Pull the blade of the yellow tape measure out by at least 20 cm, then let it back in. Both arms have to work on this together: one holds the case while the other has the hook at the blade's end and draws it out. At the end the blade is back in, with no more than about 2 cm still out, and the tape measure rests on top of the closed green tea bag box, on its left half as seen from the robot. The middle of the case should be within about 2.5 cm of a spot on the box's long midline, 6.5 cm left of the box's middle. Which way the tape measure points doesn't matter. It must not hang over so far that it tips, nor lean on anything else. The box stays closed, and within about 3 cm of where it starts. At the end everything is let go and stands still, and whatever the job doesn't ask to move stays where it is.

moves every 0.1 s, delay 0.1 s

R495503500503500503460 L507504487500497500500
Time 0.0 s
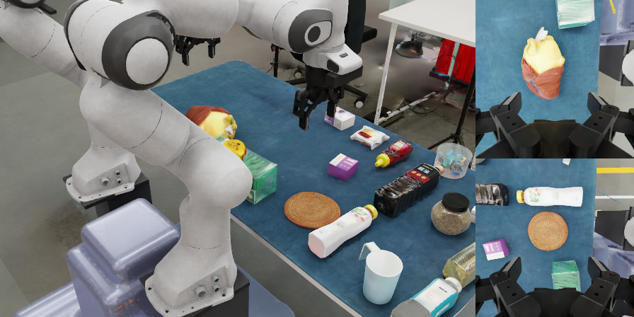C535 R546655504502600501421503438085e450573432 L468658603498600502420500440085e375573530

R490505500506500506460 L514508473500494500500
R481510501512499510460 L525516451500489499500
R474515501516498514460 L532524434499485499500
R467519502519497517467 L535530425499483499500
R464520503521497518476 L535534423500481499500
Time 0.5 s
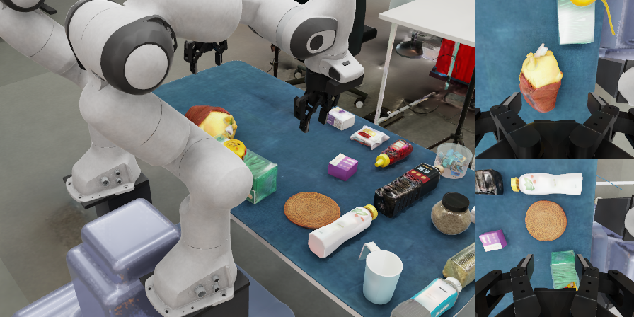C535 R543657505493599511421502439049e451573429 L476661590498600501426500433085e375573530

R463520505521497518485 L534537426500481499500
R463520507521497517495 L534540428499480499500
R463520509522497517500 L534545430498480500500
R464520510522497517500 L535549432498480500500
R465520511522497517500 L531555440498482501500
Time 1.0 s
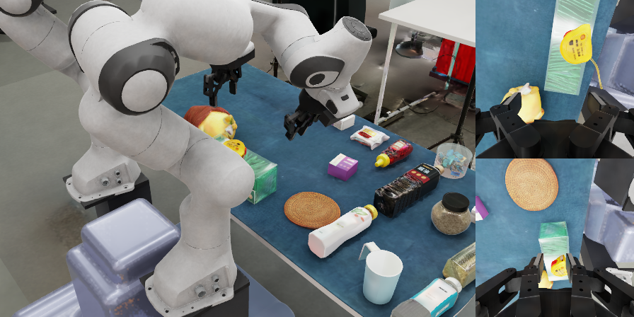C535 R532664507471589535422499437030e453575422 L489673562501600502442502418085e379572530

R467519511522498517500 L527559447497484501500
R470518511520498516500 L519553464496489501500
R473517511518498514500 L513547477496493502500
R479515510514498511500 L508532488497495502500
R484512508511499509500 L505520495497496501500
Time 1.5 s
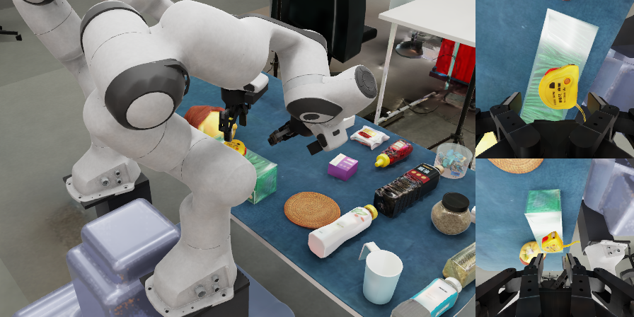C535 R522670510454571554423500436030e458576418 L496690546501600502453502412085e393568534

R490509506507499506500e511494506 L503510498498497501500
R494506504504499503500e507495506 L503505500
R497505503 L503503500
R497504502 L503503500
R498503502 L502503499
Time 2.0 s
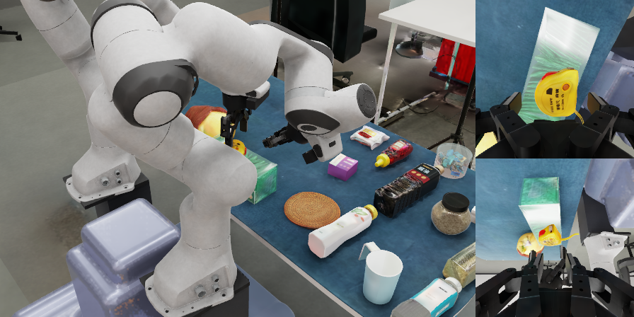C535 R519672512450564558424500435030e461575418 L497693545500600500454500411085e397567536

R498503502 L502503499
R498503501 L501503498
R498502501 L501501499
R498502500
hold
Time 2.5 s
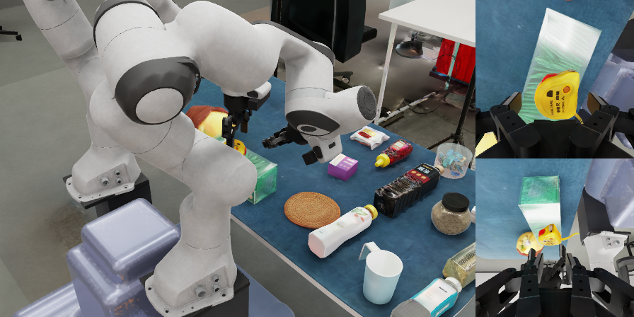C535 R519672512450563559424500435030e462574419 L497694545499600499456499410085e399566536

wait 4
L495502501
L491505503501501500500
L490512503501502500500
L490518503501503500500
L491523503501503499500
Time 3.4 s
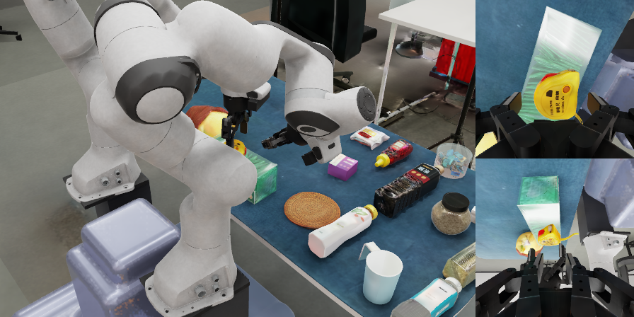C535 R519673512449563558424500435030e462574419 L497695545499600499456499410085e400566536

L493526503
L495526503
L496524503
L497519503
L497516503
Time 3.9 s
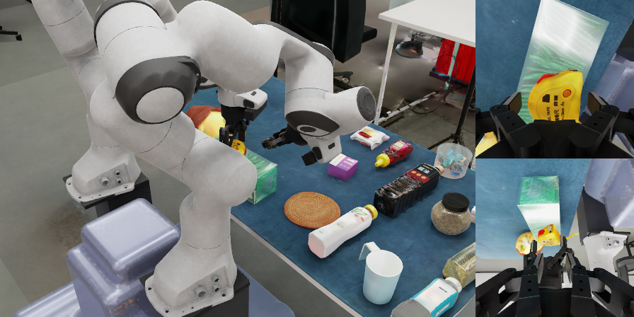C535 R518673512449563558424500435030e462574419 L496702545501600499455500411085e404566538

L497511503
L496507504
L496505505
L496503505
L497503505
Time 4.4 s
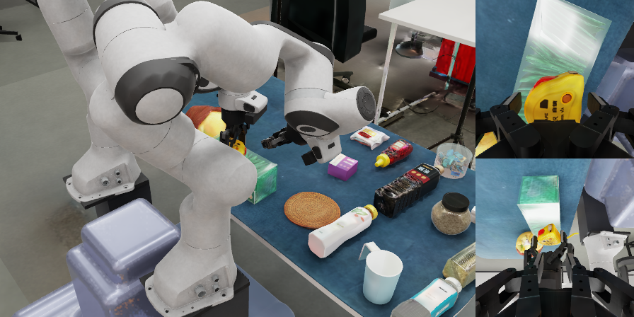C535 R518672512449563559424500434030e462574419 L496704544500600498455498411085e407566540

L496503505
L497503505
L497502503
L498501502
hold
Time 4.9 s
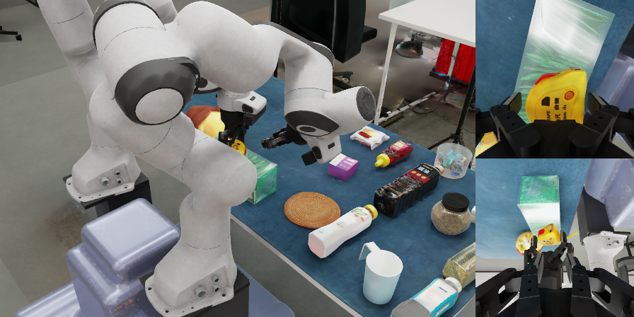C535 R518672512449563559424500434030e462574419 L495705546500600500453500412085e407566540

hold
hold
L501500500500500500460
L501500500500500500460
L501500500500500500460
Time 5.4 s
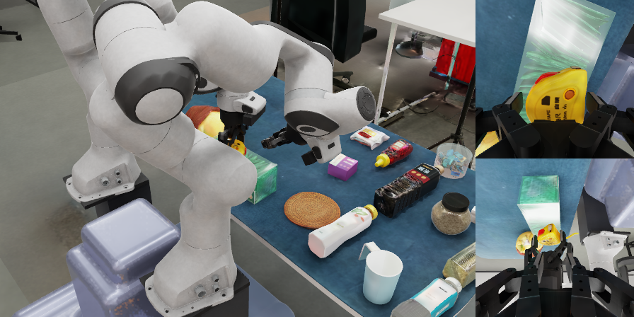C535 R518672512449563559424500434030e462574419 L495705546500600500453500412076e407566540

L500500500499500500460
L500500500499500500460
L500500500499500500460
L500500500499500500460
hold
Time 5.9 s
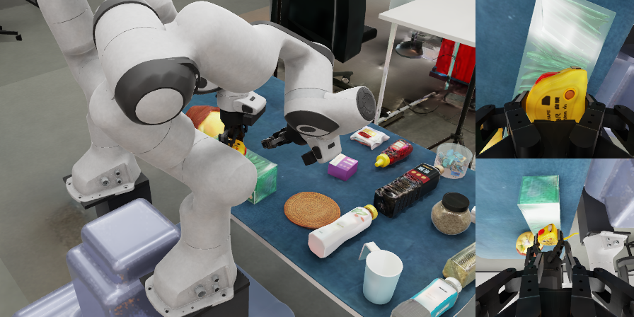C535 R518672512449563559424500435030e462574419 L495705546500600500453500412063e407566540

hold
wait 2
L500500498
L500500497
L500497497
L500494498499501499490
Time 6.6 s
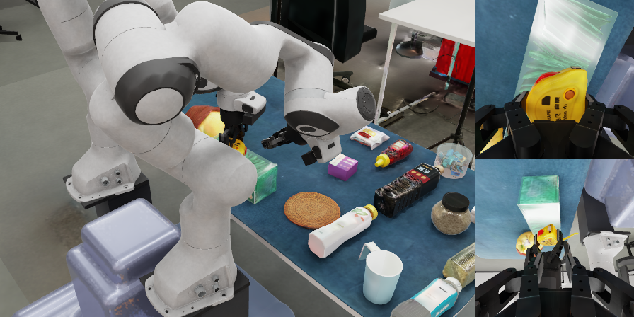C535 R518672512449563559424500435030e462574419 L495705546500600500454500411063e407566540

R495500506 L500490498495504494490
R490499512 L500486500491507488490
R481499523 L498483504489510483490
R473499531 L496481508489511481490
R468501535 L494480509489511480490
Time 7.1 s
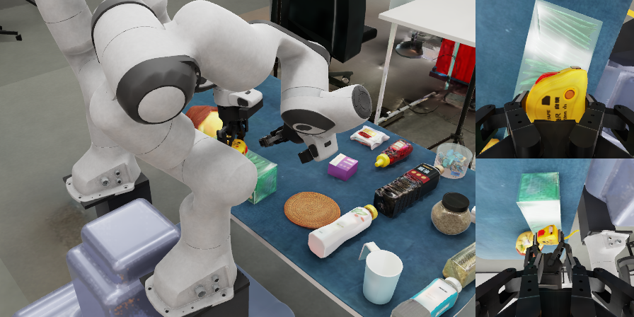C535 R516673516450564558424500435030e462574419 L496704545509599488449494414063e404565542

R466502536 L494479508489511479490
R466504536e507499499 L494479507488512479490
R467505535e510496503 L494480506488512479490
R469509534 L495480506488512478490
R470513534 L495481505487512478490
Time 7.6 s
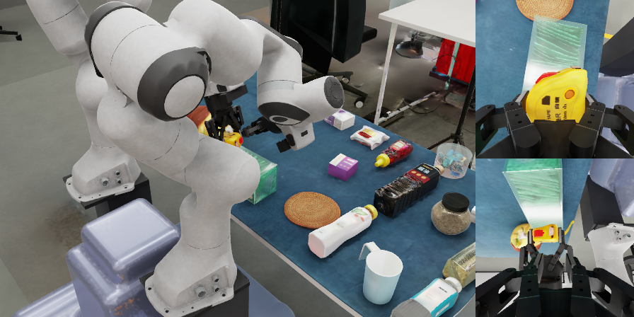C535 R504674529450563559424500435030e464574418 L493700550529591470437494422063e396565549

R472517531 L495481502485512478490e474504509
R474520529 L496481501485512478490e479503507
R481519523 L499481500487511481490
R487517518 L501482501490508484490
R494512512 L503484499493506489490
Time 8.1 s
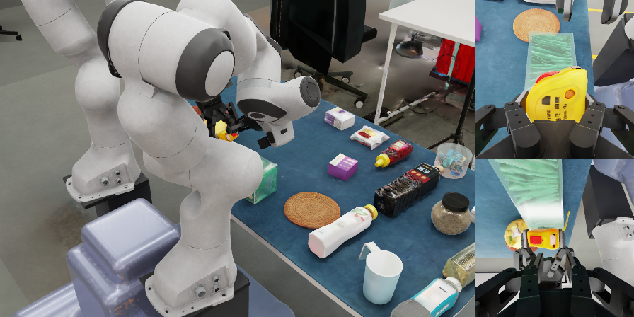C535 R494679538450563559423499436030e471571421 L490698553542577452427497432063e392565554

R498506509 L504486497495504492490
R501501508 L504487495497502494490
R501499508 L504488495497502495490
R501498508 L504488495498501496490
R500498508 L504488495498501496490
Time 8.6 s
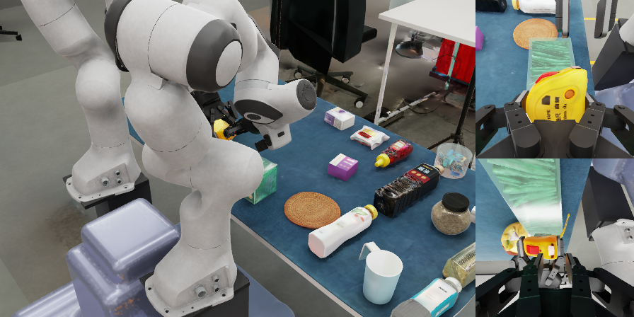C535 R493682539450564559423499436030e473570425 L490697553544573448425499434063e391566554

R500499507 L504489497498501497490
R500500505 L503491498499501497490
R500501503 L501495499
hold
L499501499
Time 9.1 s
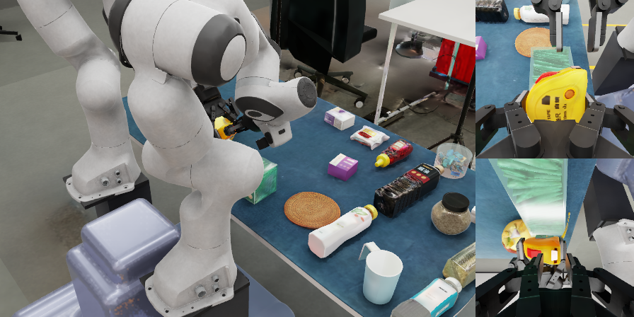C535 R494681541450564558424500435030e475569427 L491694553547570446424501435063e389566554

L498503499
L498503499
R499498499 L499502500
R499498499
R499498499
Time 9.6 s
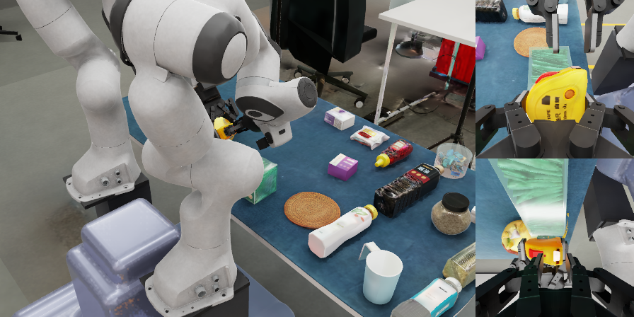C535 R494682541450564558424500434030e475569427 L491694552546571446424501435063e389566554

R499498499
R499498499
R499498499
R499498499
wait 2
R499500498
R499501498
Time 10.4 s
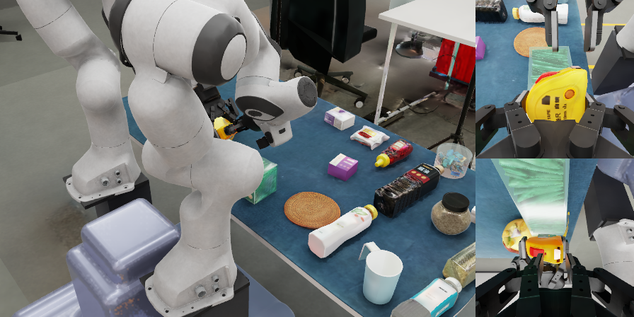C535 R494681542450564559424501434030e475569427 L491694552546571446424501435063e389566553

R499501498
R499501498
hold
hold
hold
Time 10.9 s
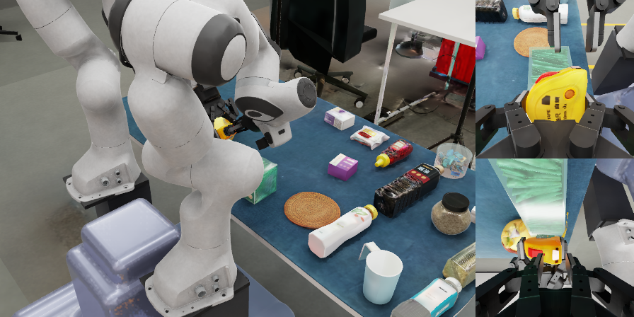C535 R493681541449564558425500434030e475569427 L491694552546571446424501435063e389566553

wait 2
R499503501499501501490
R497505503499502501490
R496507504499502501493
R496508504
R495510506
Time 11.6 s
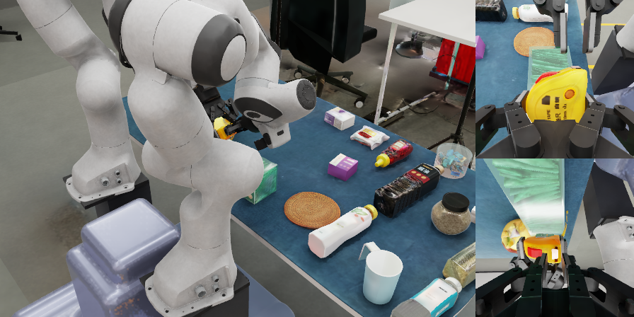C535 R493681541449562559423498436020e475569427 L491694552546571446424500435063e389566554

R495512507
R496513508
R498513506498499497500
R500511505498499497500
R502509505499499497500
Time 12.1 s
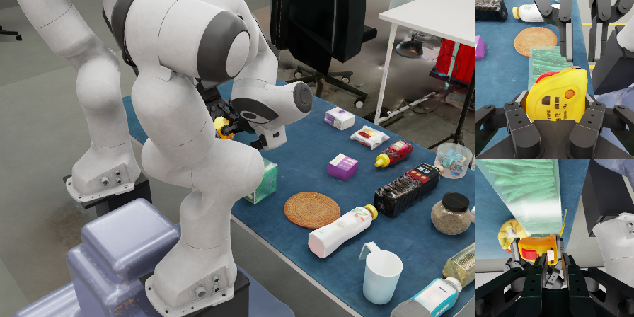C535 R490683542448562560423496437020e476569428 L491694552546571446424500435063e389566554

R503507506499499497500
R503507506500499497500
R503506506500499497500
R503506505499499497500
R502504505
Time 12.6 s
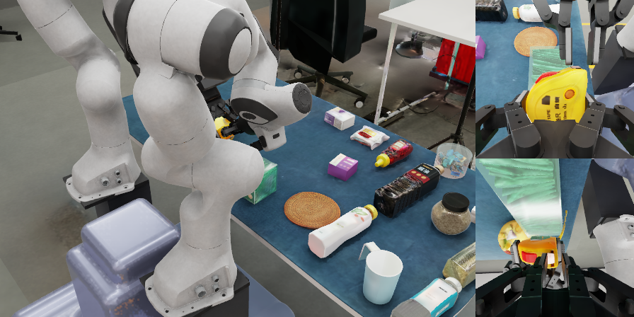C535 R490684542449562559423497437020e477568429 L491694553546571446424500435063e389566554

R501502503
R501501502
hold
hold
hold
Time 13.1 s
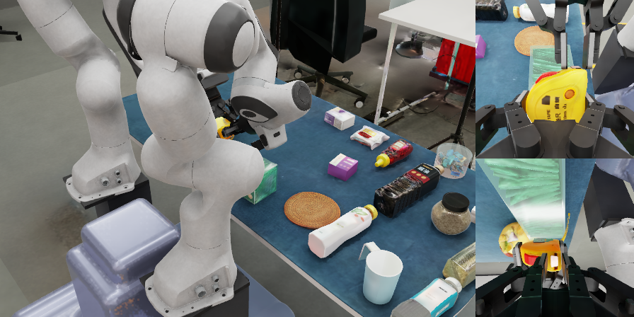C535 R491685544450564558423498436020e478567432 L491695553546571447424501435063e389566554

hold
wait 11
R500499499501500500480
R500499499501500500480
R499499499500500500483
R499500499500500500490
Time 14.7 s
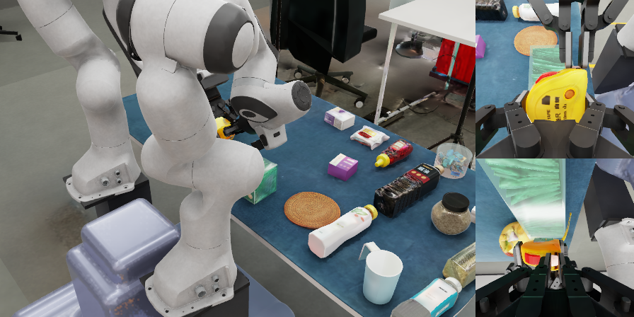C535 R491685544450564559423498436010e477567432 L491695553546571447424501435063e389566554

R500500500500500500490
R500500500500500500490
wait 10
R503496497
R505491494
R514479485
R521468478
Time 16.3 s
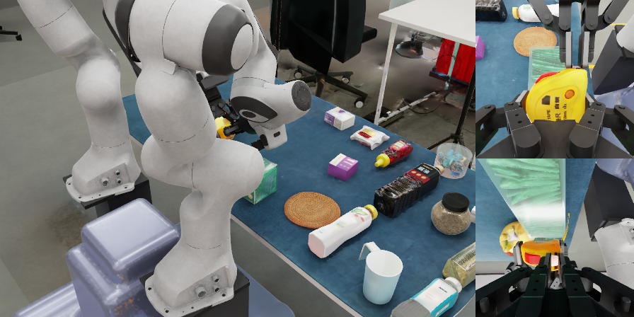C535 R491684543450564558423499436010e476568429 L491694552546571446424500435063e389566554

R531453468 L498502502
R537443461 L497504503
R541437457 L496505503
R542434456e444529469 L496505503
R541433456e454523482 L496505503
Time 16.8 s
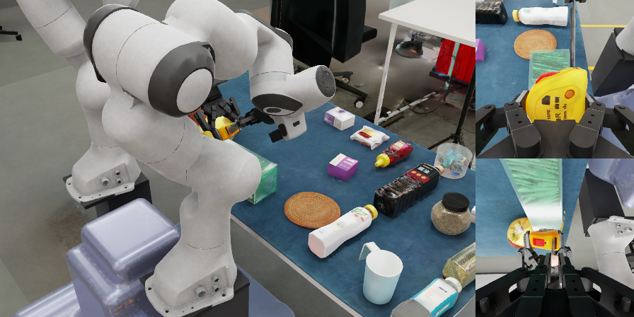C535 R502669532449564558424498435010e463575417 L492693552546570446424500435063e389566554

R541432457 L496505503
R538437462 L496505503
R535443467 L497504502
R528456474 L499503502
R522466479
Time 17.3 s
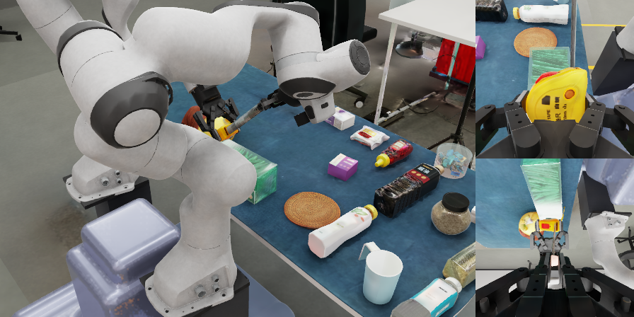C535 R514650518450563560423500436010e451581413 L491694552546570446424500435063e389566554

R515479486
R510487491
R503498498498500502490
R498506503498500502490
R488521514498500502490
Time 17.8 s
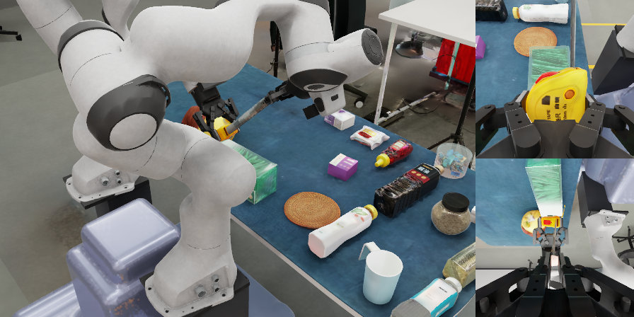C535 R518643514450563560423500436010e451581412 L491694552546571446424500435063e389566554

R479535524
R469550535 L502499500
R464557540 L502498500
R461561542e524483514 L502498500
R461561542e532478521 L502498500
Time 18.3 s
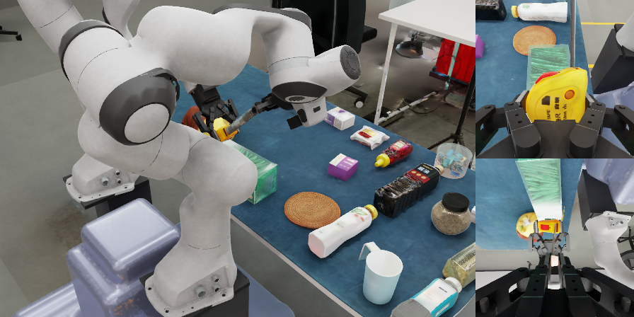C535 R509657524450563559423499436010e454580413 L490695552546571446424500435063e389566554

R464558540 L502498500
R466555538 L502498500
R471548534 L502498500
R475542530 L502498500
R481532524497499501490 L502498500
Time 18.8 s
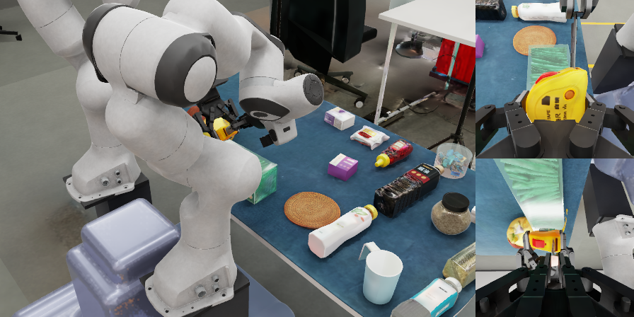C535 R496677537451562561422500437010e466573421 L490695552546571446424500435063e389566554

R486525519497499501490 L502498500
R491516513497498501490 L502498501
R495510509 L502498501
R498506506 L502498501
R499504505 L502498501
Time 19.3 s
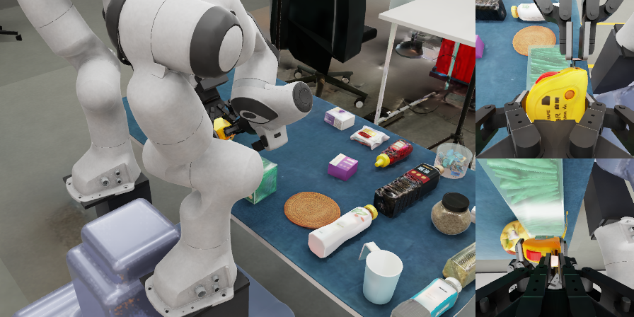C535 R492683542450563560423499437010e473568430 L491695552546571446424500435063e389566554

R499503504 L501498501
R498503503
R499503502
R499502501
hold
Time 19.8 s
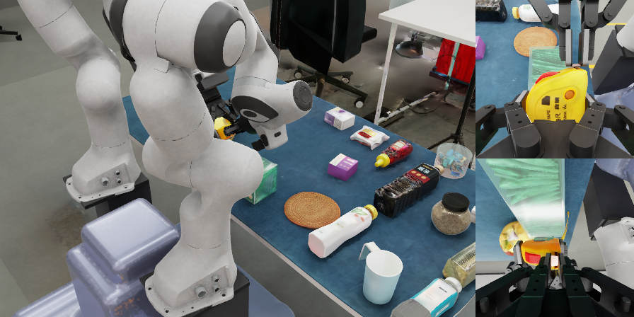C535 R491684543449563559423498436010e475567432 L491694552546571446424501435063e389566554

hold
hold
hold
R500499499500501500520
R501499499500501500520
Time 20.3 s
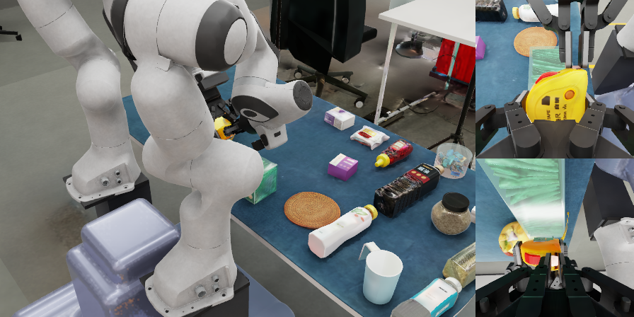C535 R491684543449563558423497436010e475567433 L491694552546571446424501435063e389566553

R505494493500501500520 L496500503504499505490
R510488488500501500511 L493501506509500509490
R517480480 L489503508517501516490
R522473473 L486504510523501521490
R524469468 L485508510528501524490
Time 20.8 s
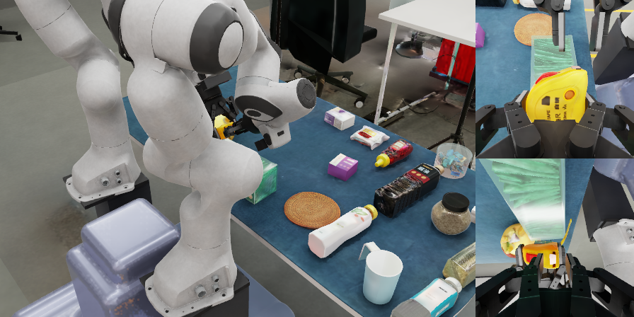C535 R494683541449565557423496436030e473568431 L490695556539580454424499435063e388566551

R524468465 L485511511530500525490
R523471464 L486516510530500525490
R522474464e461518477 L489520509530500526490
R518480469e467514485 L492522506524500521490
R515485474 L495523502516500516490
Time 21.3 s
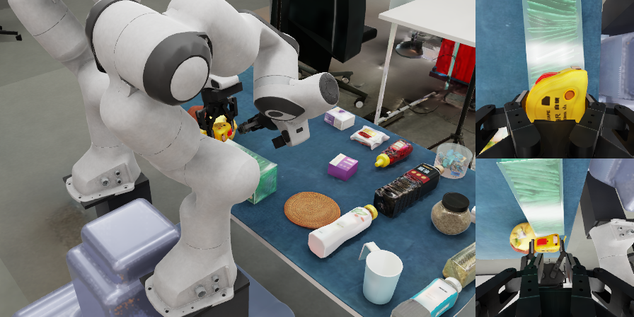C535 R504674531449564558423497436030e463572422 L485698560511599489425502434063e389567539

R509490483 L497522499508501511490
R504493489 L498519498503501507490
R501494493 L500514498501501504490
R501495494 L501510498500501503490
R501495495 L500508497
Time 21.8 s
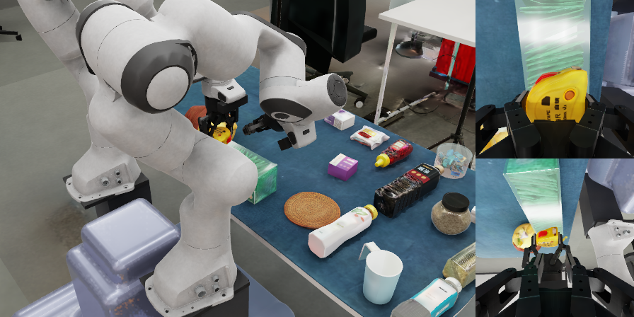C535 R507672526450563559423497437030e458574421 L484703561502600500425501434063e396567536

R501495495 L500506497
R502495496 L500506497
R502496497 L500506497
R501497499 L500505497
L501504498
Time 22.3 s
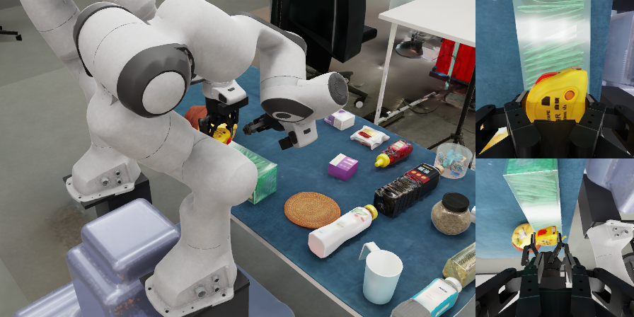C535 R507671525450563559423497437030e457575420 L484704561500600500425500434063e398566537

L501503499
hold
hold
hold
hold
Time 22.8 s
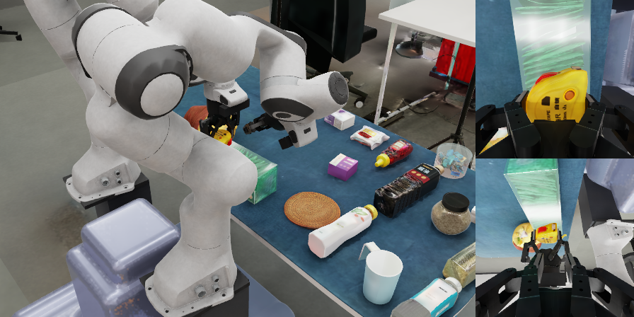C535 R507670525450563559423498437030e457575420 L485705560500600500424499435063e400566538

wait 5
L499499500500500500522
L499499500500500500522
L499494500500500500522
L499490500500500500515
L499474500500500500506
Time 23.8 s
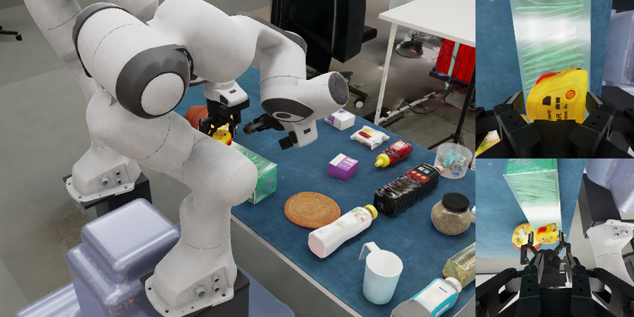C535 R507671525450563559423497437030e457575420 L485705560500600500424500435082e399566537

L498459500
L498446500
L497438500
L496447499
L494458498
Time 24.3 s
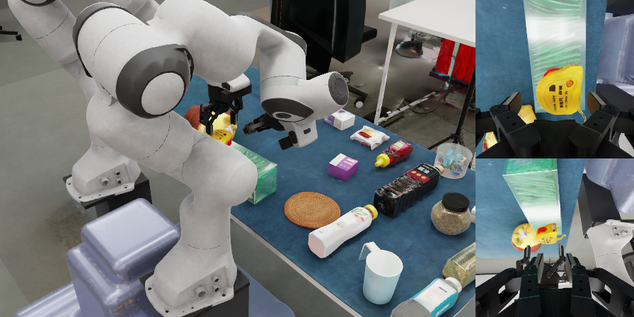C535 R507671525450563559423497437030e457575420 L486692561499600500425500434085e389569532

L493475497
L493486496
L494493495
L494496495498502501500
L495496495498502501500
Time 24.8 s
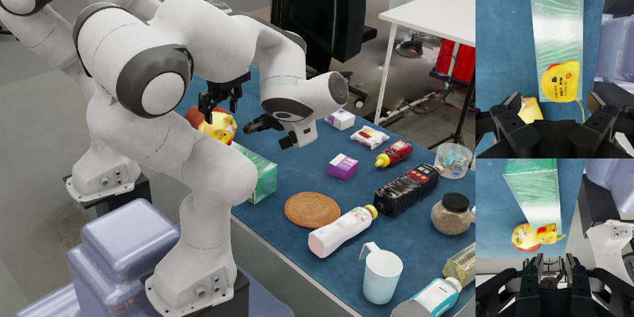C535 R507671525450564558423497436030e457575420 L486685561501600502425502433085e382572529

L495496495498502501500
L496496496
L497497497
L498498499
hold
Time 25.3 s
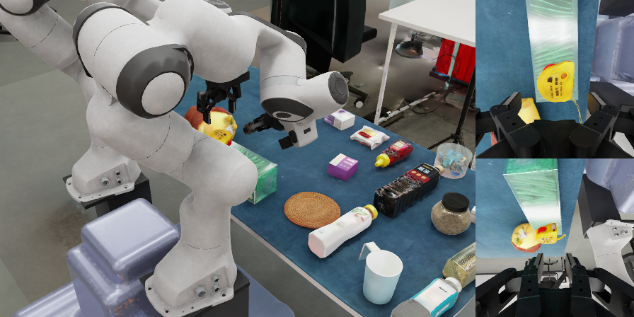C535 R507670525450564558423497436030e457575420 L485684560500600500425500434085e380572529

hold
hold
hold
hold
hold
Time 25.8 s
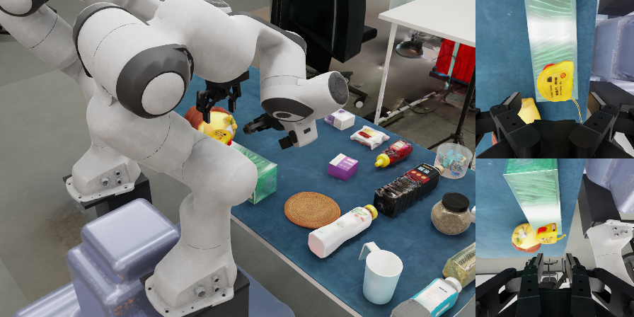C535 R507670525450564558423497436030e457575420 L485683560500600500424500435085e380572529

hold
hold
hold
hold
hold
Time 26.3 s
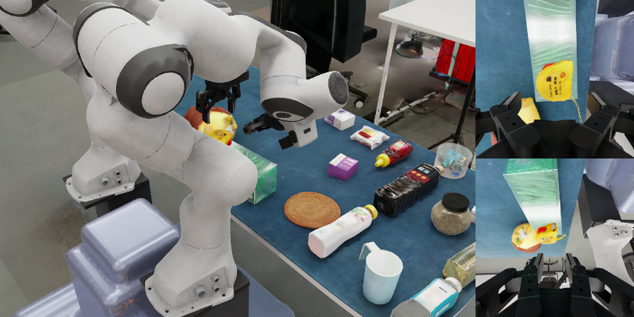C535 R507670525450564558423497436030e457575420 L484684560500600500424500435085e380572529

hold
hold
hold
hold
hold
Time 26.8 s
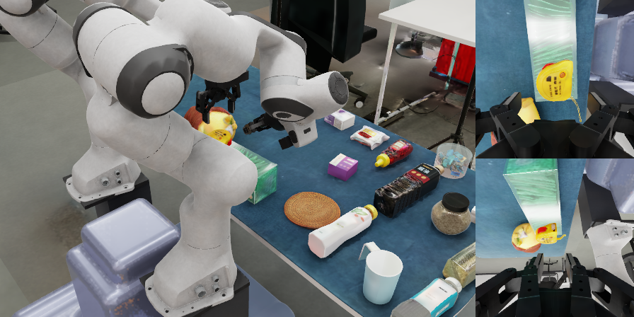C535 R507670525450564558423497436030e457575420 L484684560500600500424500435085e380572529

done
